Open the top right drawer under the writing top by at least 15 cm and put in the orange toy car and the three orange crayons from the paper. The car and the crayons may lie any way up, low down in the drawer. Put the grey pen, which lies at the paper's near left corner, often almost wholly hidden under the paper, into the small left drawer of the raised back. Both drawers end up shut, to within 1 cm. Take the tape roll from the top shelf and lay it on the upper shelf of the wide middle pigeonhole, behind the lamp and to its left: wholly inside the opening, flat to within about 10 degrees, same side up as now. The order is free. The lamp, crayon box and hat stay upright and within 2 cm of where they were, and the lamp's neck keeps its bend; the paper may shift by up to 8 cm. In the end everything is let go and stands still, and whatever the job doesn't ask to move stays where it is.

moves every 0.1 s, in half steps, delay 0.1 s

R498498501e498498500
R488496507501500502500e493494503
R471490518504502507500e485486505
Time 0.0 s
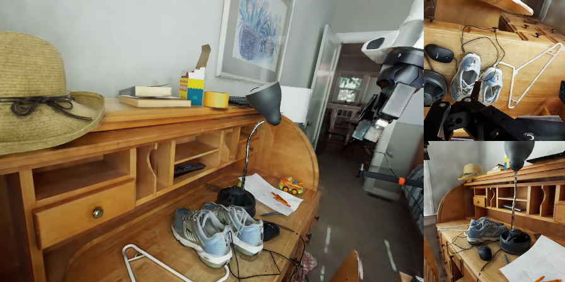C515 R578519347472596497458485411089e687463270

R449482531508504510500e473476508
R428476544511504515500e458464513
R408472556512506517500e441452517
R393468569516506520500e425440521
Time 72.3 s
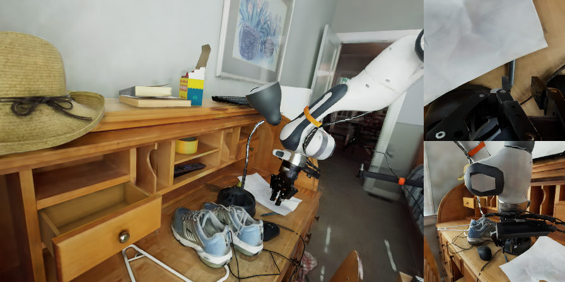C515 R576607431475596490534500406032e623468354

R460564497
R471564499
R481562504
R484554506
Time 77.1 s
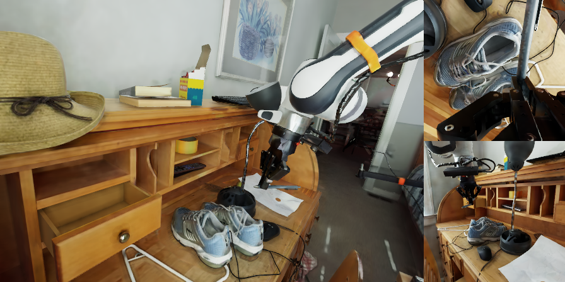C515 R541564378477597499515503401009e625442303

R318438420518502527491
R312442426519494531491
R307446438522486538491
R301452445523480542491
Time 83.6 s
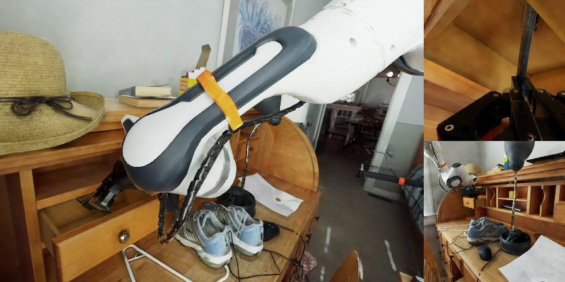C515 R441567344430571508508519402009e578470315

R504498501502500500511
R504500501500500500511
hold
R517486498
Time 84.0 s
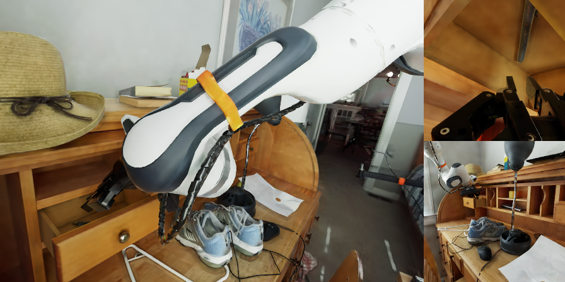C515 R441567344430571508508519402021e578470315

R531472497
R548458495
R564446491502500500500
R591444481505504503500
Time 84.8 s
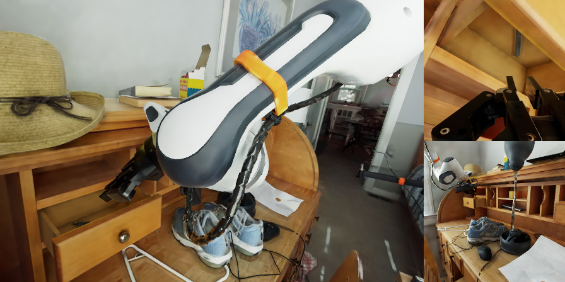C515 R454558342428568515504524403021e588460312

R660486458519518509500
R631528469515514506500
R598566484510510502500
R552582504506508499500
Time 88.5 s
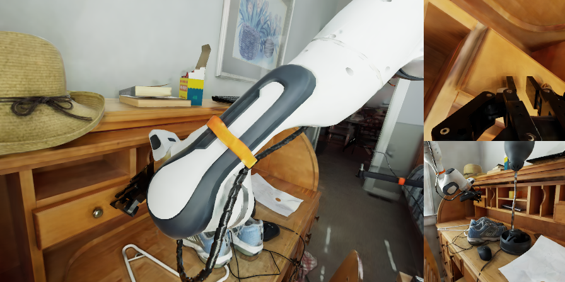C515 R451571355428563527494533406022e578471317

R563474476500502500540
R594460469502502500540
R615452457500502500540
R627452442498500500539
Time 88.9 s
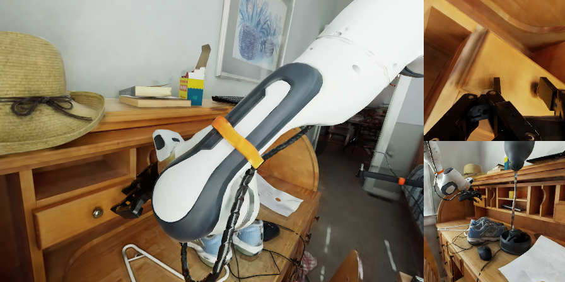C515 R454570354427563529493534406054e580469317

R619458442498500500531
R606466445499498498522
R582476456499498498513
R562484465498498500505
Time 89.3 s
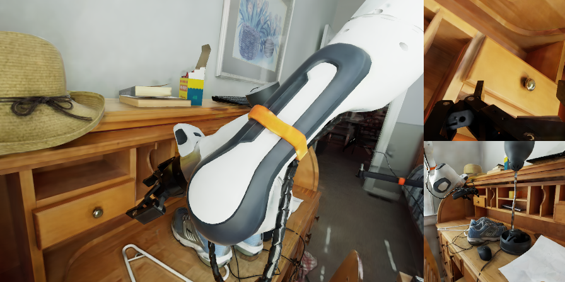C515 R465565350428563529492534406087e587462315

R547490474
R540494479
R536494480
R534492477
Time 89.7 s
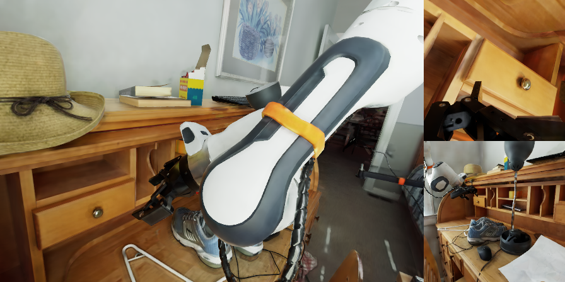C515 R467564349428563529493534406089e589460314

R534496477
R531504481
R526510488
R517514496
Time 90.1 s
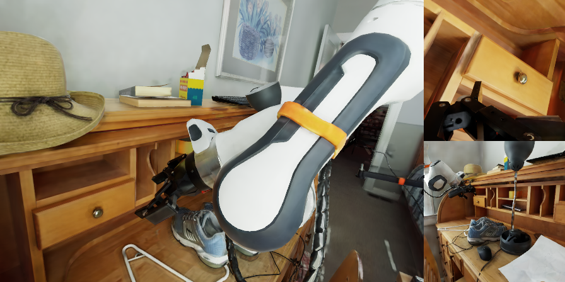C515 R470562346427562528493533406089e591458314

R506512499
R499508504
R493504503
R491502502
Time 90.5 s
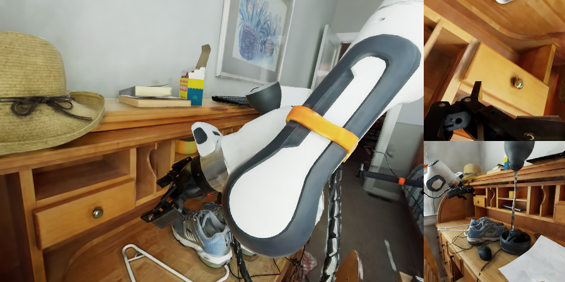C515 R473563346428563528493533406089e592457314

R491502502
R491502502
R491502502
R491502502
R491502502
R494502501
R496504501
R496506499
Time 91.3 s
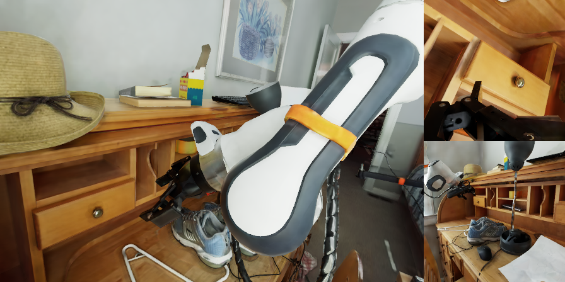C515 R472563346428563528493533406089e592457314

R498504500
hold
hold
hold
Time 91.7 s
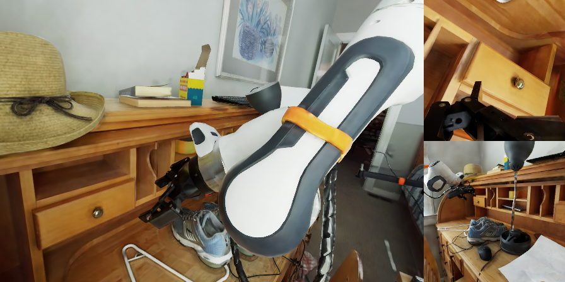C515 R472564346428563528493533406089e592458314

hold
hold
hold
hold
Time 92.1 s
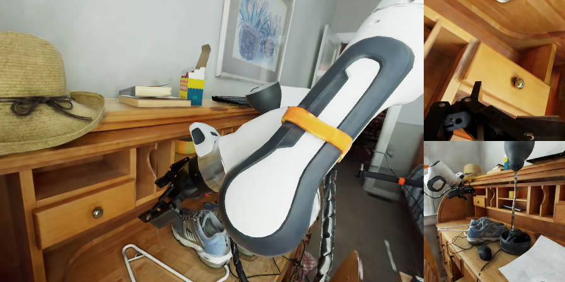C515 R471564346428563528493533406089e592458314

hold
hold
hold
hold
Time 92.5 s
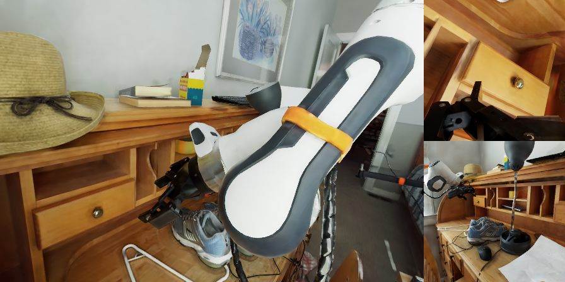C515 R471564346428563528493533406089e592458314

hold
hold
hold
hold
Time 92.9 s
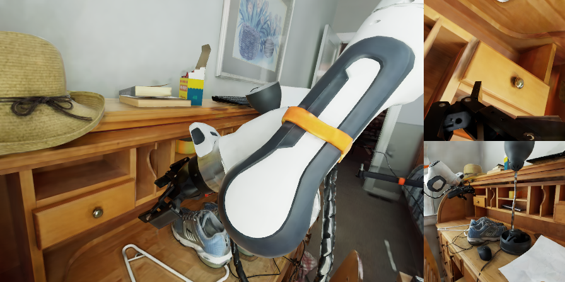C515 R471564346428563528493533406089e592458314

done
